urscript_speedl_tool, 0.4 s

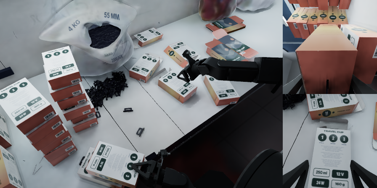R 213 682 735, -50 72 49, 68 -3 73, 69. L -28 727 257, -96 -1 29, -1 100 2, 55. Camera 832, 0 75 66, 100 1 0

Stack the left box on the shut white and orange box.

speedl(in_tool([0.018, 0.000, 0.129, -0.15, -0.33, 0.29]), a=5) # right
rq_move(76) # right
speedl(in_tool([-0.002, 0.037, 0.000, -0.01, 0.00, 0.00]), a=5) # left
rq_move(127) # left
